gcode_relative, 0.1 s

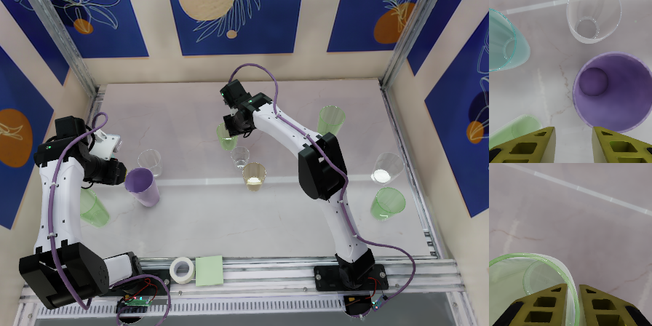R 468 11 98, 43 20 -88, 33 -94 -6, 7. L 251 344 186, 34 -8 -94, -17 -98 2, 24. Camera -177 -15 948, 51 0 -86, -2 -100 -2

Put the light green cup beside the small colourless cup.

T1 G91 G1 X-0.4 Y-0.5 Z-1.7 A-0.1 B0.1 C0.0 S0.0
T2 G91 G1 X0.0 Y0.0 Z0.0 A0.0 B-0.2 C0.1 S24.8
